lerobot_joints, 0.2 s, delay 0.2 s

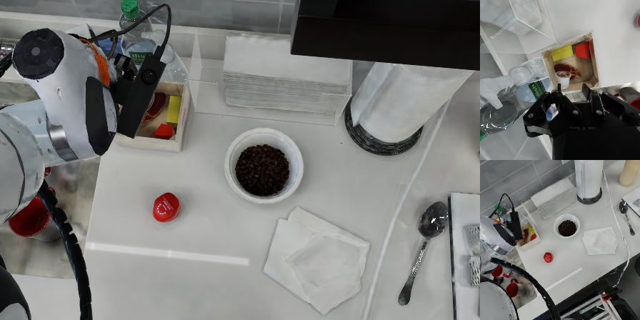R joints 4 16 -1 -134 -16 164 -56, 577 34 87, 25 -7 -97, -92 29 -26, 55. Camera 228 -235 948, 28 3 -96, 13 -99 0
{"j1.pos": 3.9, "j2.pos": 16.3, "j3.pos": -0.8, "j4.pos": -134.1, "j5.pos": -16.0, "j6.pos": 164.2, "j7.pos": -55.6, "grip.pos": 63}

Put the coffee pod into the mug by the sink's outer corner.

{"j1.pos": 3.9, "j2.pos": 16.7, "j3.pos": -1.3, "j4.pos": -133.6, "j5.pos": -17.5, "j6.pos": 164.8, "j7.pos": -56.0, "grip.pos": 63}
